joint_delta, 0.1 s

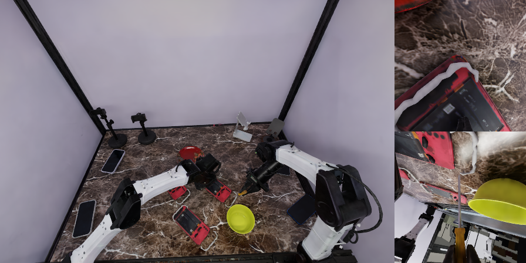R joints 16 103 73 -75 -47 43, 238 -217 125, -33 68 -66, -67 -66 -34, 11. L joints -56 148 130 -47 -3 -69, 342 -89 22, 27 -32 -91, 20 -90 38, 0. Camera -63 -41 826, 68 0 -73, -3 -100 -3

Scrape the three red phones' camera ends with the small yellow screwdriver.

R505487508483519507489 L502513485483497497500
